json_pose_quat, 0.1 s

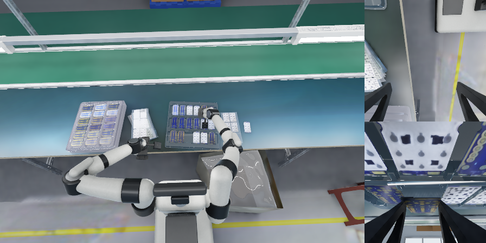R 634 -185 40, 56 -4 -83, 8 100 0, 43. L 300 215 153, -1 -2 -100, -100 1 1, 89. Camera -114 -9 1264, 48 -1 -87, -3 -100 -1
{"right": {"position": [0.634, -0.185, 0.040], "rotation": [0.291, 0.037, 0.956, -0.012], "gripper": 0.043}, "left": {"position": [0.300, 0.215, 0.153], "rotation": [0.008, 0.702, -0.712, 0.004], "gripper": 0.089}}

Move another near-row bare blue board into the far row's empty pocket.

{"right": {"position": [0.638, -0.185, 0.041], "rotation": [0.293, 0.040, 0.955, -0.010], "gripper": 0.039}}
